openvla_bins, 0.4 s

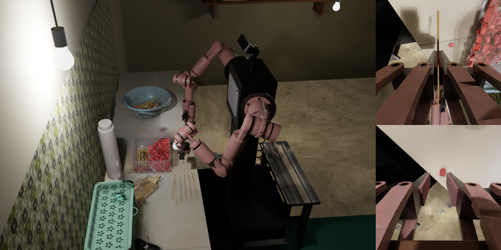R 6 19 2141, -1 83 56, -75 -37 54, 26. L -20 159 1884, 7 28 96, -99 -7 9, 2. Camera 1282, 0 -83 -56

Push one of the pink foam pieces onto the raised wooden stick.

130 124 144 128 129 129 84 128 127 128 130 128 127 0
